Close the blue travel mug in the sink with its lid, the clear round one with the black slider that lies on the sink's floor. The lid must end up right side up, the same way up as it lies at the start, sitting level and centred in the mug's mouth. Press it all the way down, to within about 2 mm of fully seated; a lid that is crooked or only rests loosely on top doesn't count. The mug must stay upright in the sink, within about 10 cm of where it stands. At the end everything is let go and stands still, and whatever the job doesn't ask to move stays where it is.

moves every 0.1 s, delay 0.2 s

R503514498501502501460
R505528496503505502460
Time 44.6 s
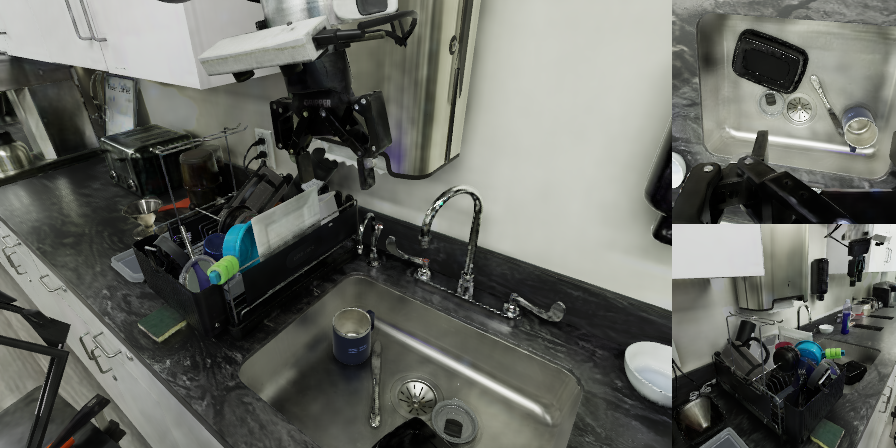C531 R498557354513599492420515558083e395482286

R511546496505506503460
R515559497507507503460
R520569498508508504464
R524576498508507504474
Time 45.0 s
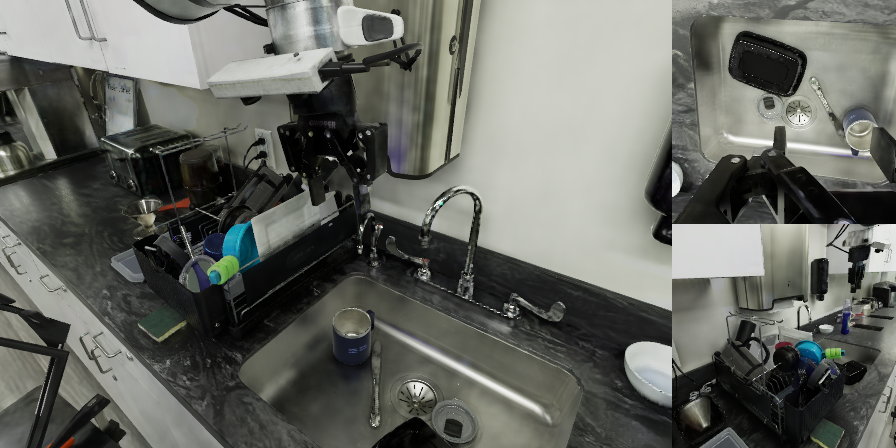C531 R500567353511599494422512561051e398482288

R529578498508508504484
R533578497509507504493
R540574498509508503500
R547571498510508502500
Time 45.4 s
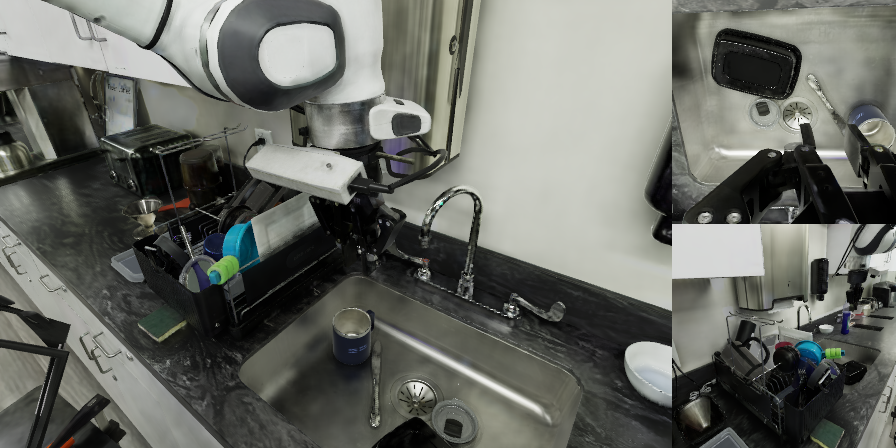C531 R507590352506600501427504568025e406483295

R549570500509507502500
R550571502509507503500
R553571503509507503500
R556573504509507503500
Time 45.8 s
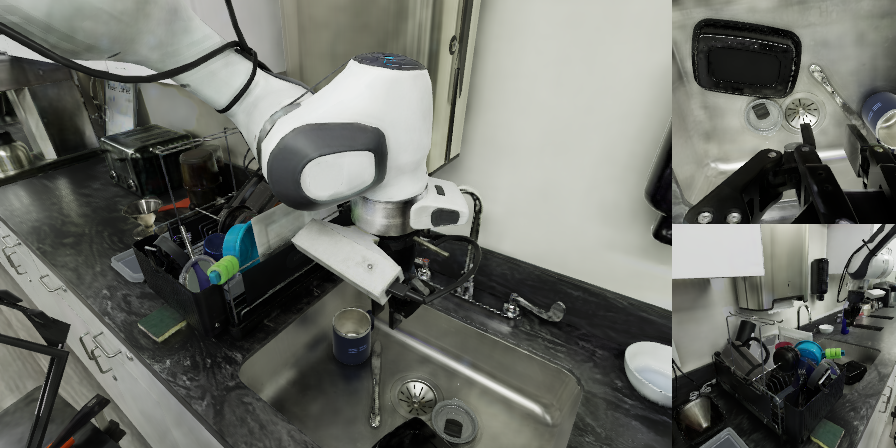C531 R517611351503599510433494574025e420488306

R558574504509507503500
R559574504509507504500
R559575505509507504500
R559575506509506504500
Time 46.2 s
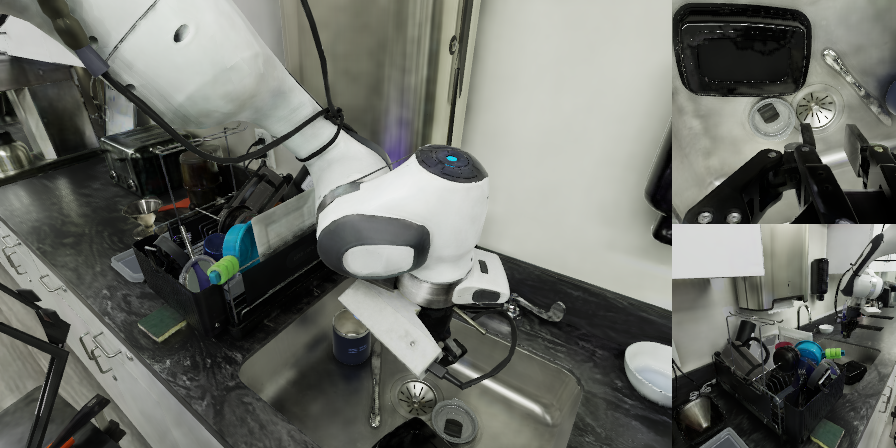C531 R529633350500598519441485579025e437500315

R557576508510506504500
R556577510510506503500
R551572513510506503500
R546568515510505503500
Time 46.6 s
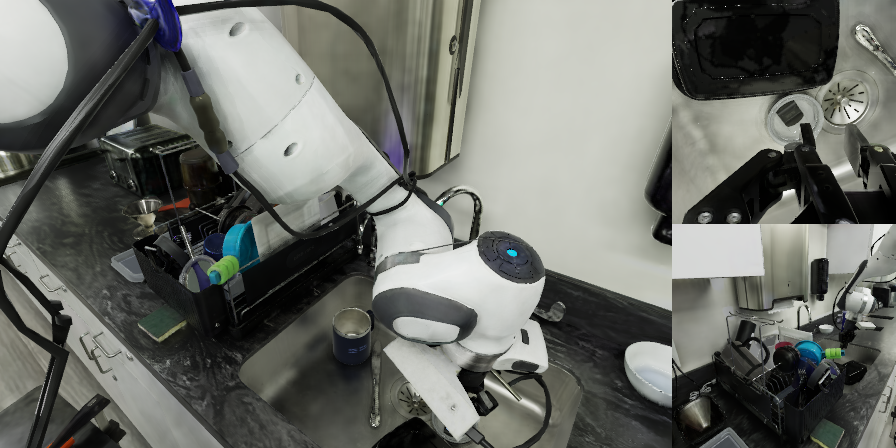C531 R543654349497597525448477582025e454517318

R537557517509504503500
R530549518508504502500
R523536517506503501500
R518526516505502500500
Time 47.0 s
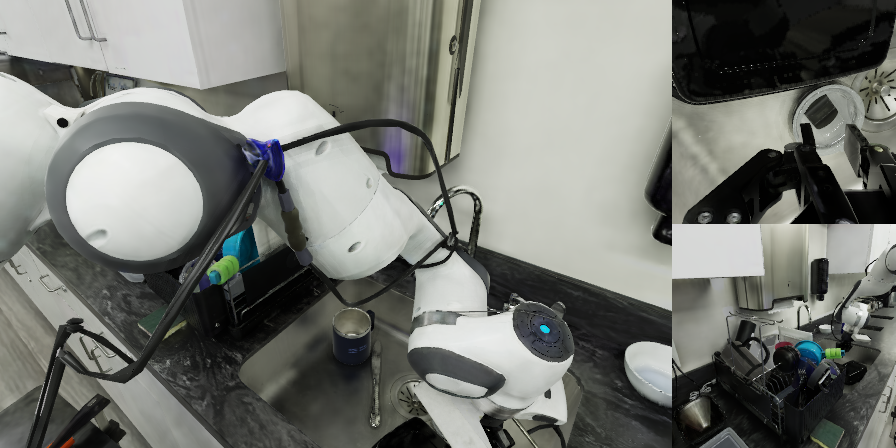C531 R551674351496595531453471584025e464534318

R514512512504501500500
R511503509503500500500
R509498506
R507497505
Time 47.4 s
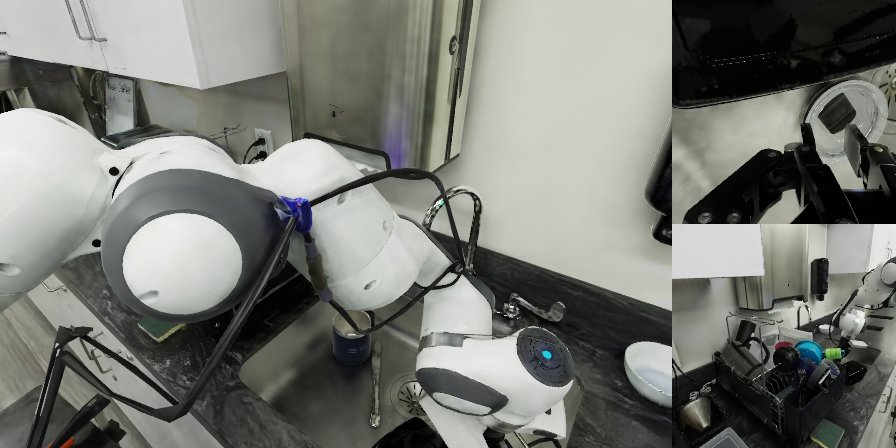C531 R554680353497595532454470583025e467542318

R506497504
R505498504
R504499504
R503499503
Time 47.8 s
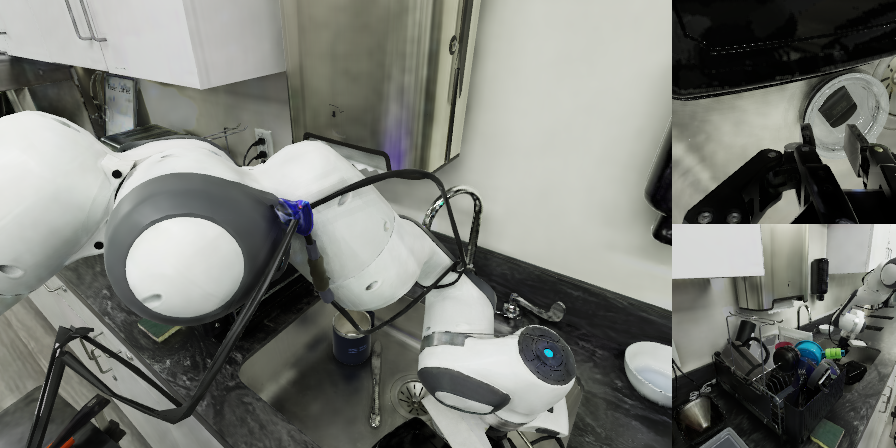C531 R555680354497595532453470583025e467543318

R502500502
R501500502
hold
hold
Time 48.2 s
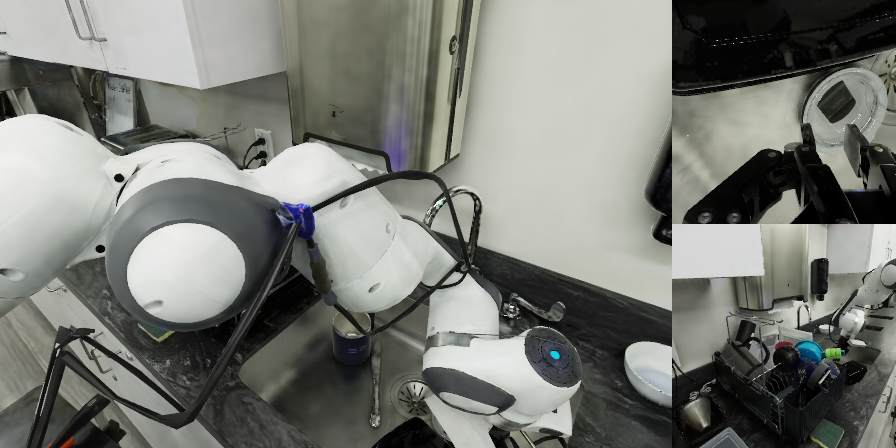C531 R556679354496594534454469583025e468544318

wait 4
R501507502
R502513505
R503521506
R504526506500501499500
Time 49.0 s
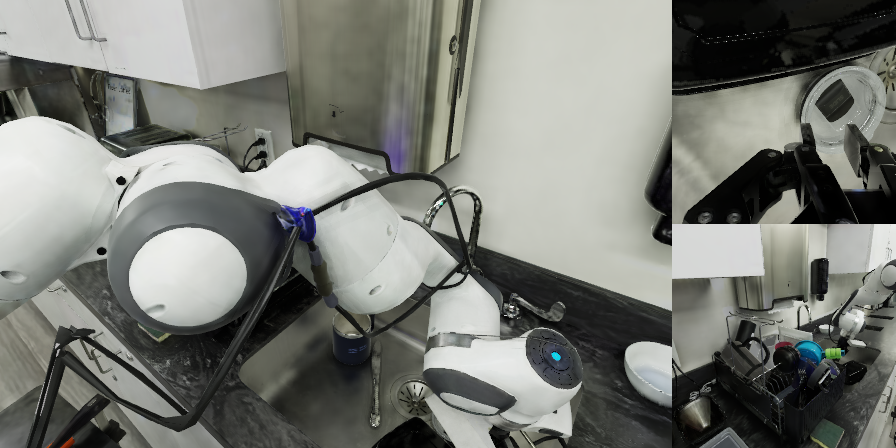C531 R556680355496594534454468583025e468545318

R505526504
R506524502
R508519500
R508515499
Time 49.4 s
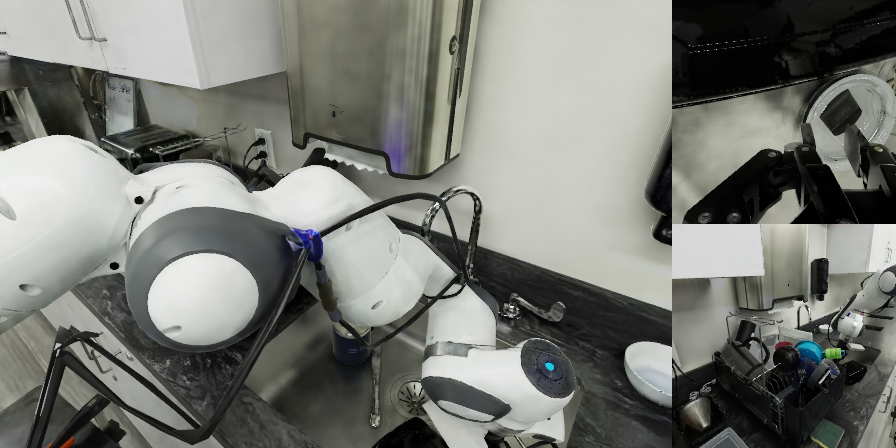C531 R555687356495594535454467582025e469550318

R508511499
R508509500
R507508500
R506510498
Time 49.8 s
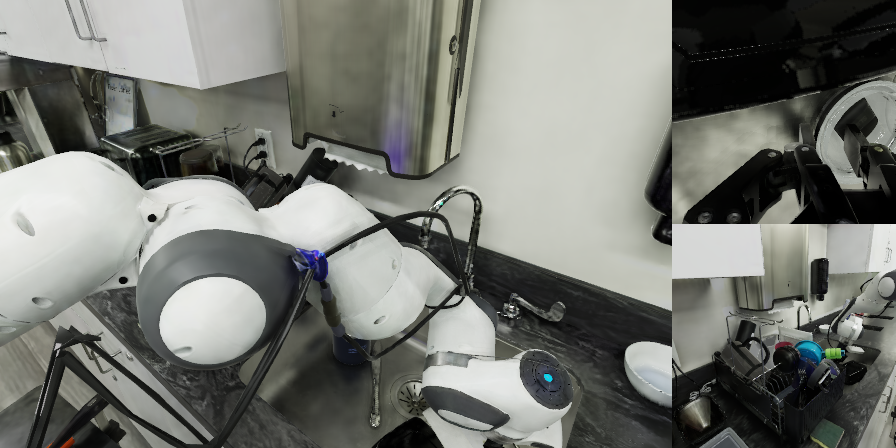C531 R555690356495593535454466582025e469554318

R506511497
R506512496
R505512496499501498475
R505512495499501498475
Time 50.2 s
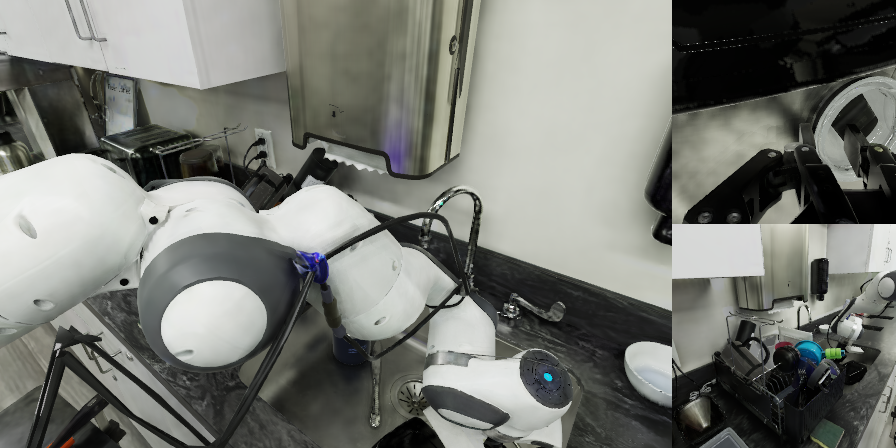C531 R556690357495593536454466582025e470554318

R504513494498501498478
R503514495498501498481
R503514495498501498482
R503514495498501498483
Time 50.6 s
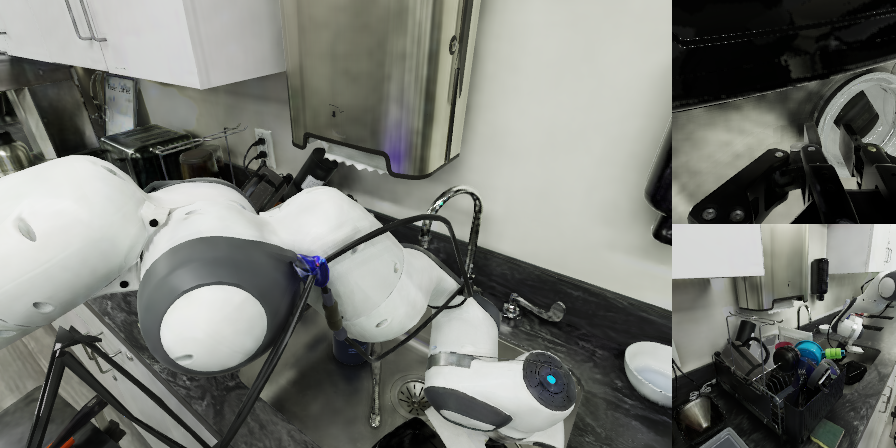C531 R556690357495593537455465582017e470554318

R503514495497500498490
R503514495497500498490
R503514495497500498490
R502514495497500498490
R502508495497500498514
R502502495497500498506
R504500495496497497506
R505498495495494496500
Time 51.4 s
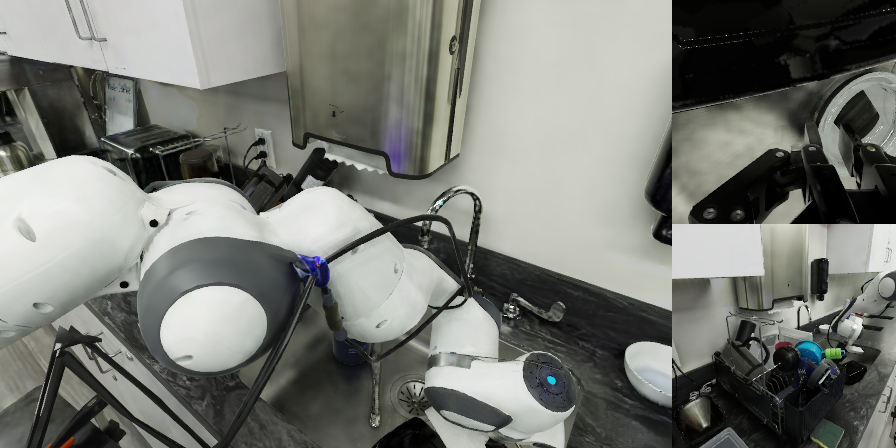C531 R556690357495593537455465582024e470554317

R505498495495492495500
R504499494494490495500
R502501495494492496500
R501502495495494496500
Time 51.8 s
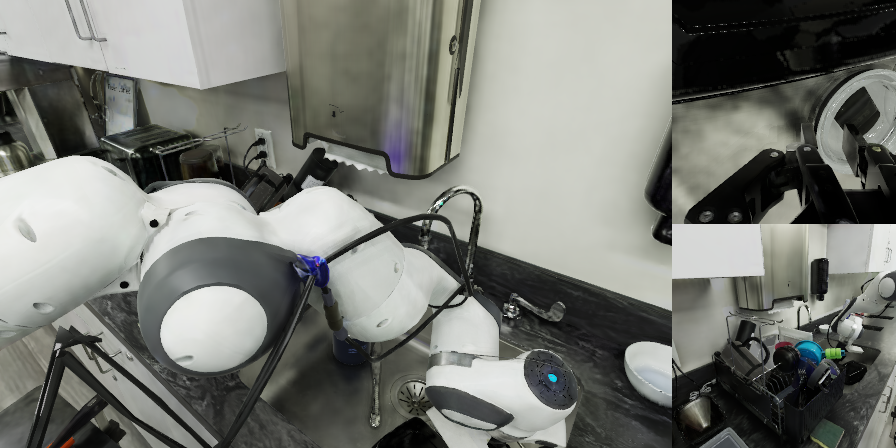C531 R557689357495593536451466581022e470554318

R501502495495496497500
R501502494495496497500
R501502494495497497500
R502502494495497497500
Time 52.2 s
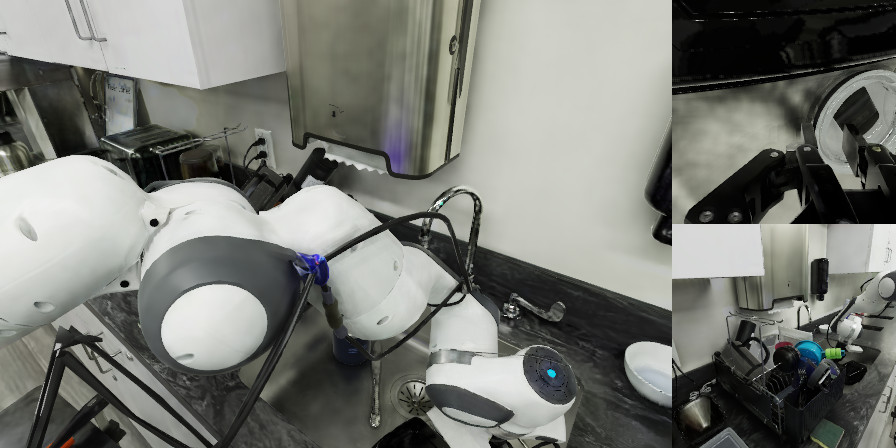C531 R557689358495593535449467579022e470554318

R502502493495497497500
R502502495496498497500
R501502496498499498500
R499502497
R498502497
